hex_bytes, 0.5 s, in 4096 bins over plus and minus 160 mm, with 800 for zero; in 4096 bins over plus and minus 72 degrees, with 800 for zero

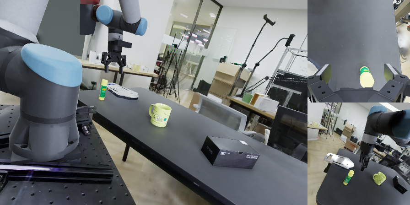R -166 196 942, 19 97 -16, -66 1 -75, 85. Camera 349, 9 30 95, 96 -27 0

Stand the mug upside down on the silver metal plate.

A2F6DBA617C598085D014
